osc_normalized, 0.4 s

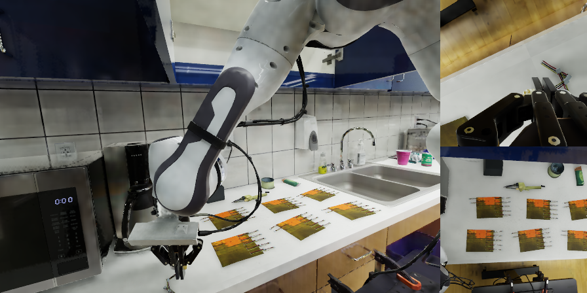R 376 434 50, -1 -1 -100, 44 90 -1, 7. Camera -46 487 424, 91 -39 -13, -40 -91 -5

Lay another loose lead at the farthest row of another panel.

[0.207, -0.189, 0.003, 0.000, 0.000, 0.000, 0.99]
